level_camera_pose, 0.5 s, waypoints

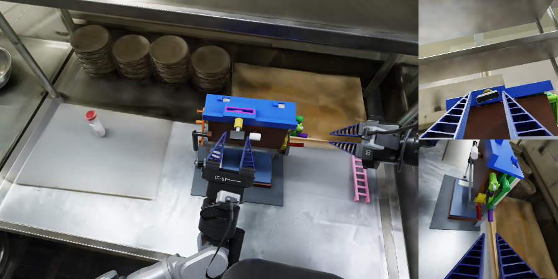R 311 629 377, -74 53 41, 17 -45 88, 19. L 62 570 342, 21 -62 75, 98 16 -13, 51. Camera 851, 0 86 51, 100 0 0
R578657344426553541517455588019 L515642335521438575598516487051

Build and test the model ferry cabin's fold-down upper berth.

R578657344426553541517456588019 L516642335511437577599500487000
